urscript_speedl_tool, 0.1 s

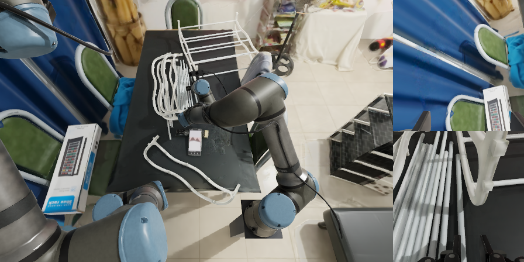R -8 932 890, -10 71 70, 99 0 14, 24. L -405 230 465, -53 65 54, 78 62 1, 88. Camera 972, 0 86 52, 100 0 0

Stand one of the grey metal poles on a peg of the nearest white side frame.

speedl(in_tool([-0.027, -0.024, 0.022, 0.08, 0.00, -0.08]), a=5) # right
rq_move(203) # right
speedl(in_tool([0.000, 0.000, 0.000, 0.00, 0.00, 0.00]), a=5) # left
rq_move(0) # left
